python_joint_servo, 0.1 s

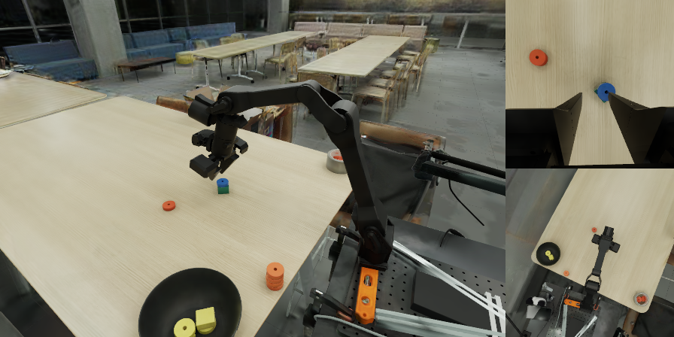R joints -11 115 101 -59 2 7, 444 -93 78, 27 -10 -96, -32 -95 1, 39. Camera 159 538 515, 23 -82 -52, -96 -27 0
arm.servo_j([-0.190, 2.008, 1.771, -1.038, 0.043, 0.130])
arm.gripper.move(0.039)

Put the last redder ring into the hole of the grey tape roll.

arm.servo_j([-0.087, 2.171, 2.015, -1.070, 0.032, 0.081])
arm.gripper.move(0.041)
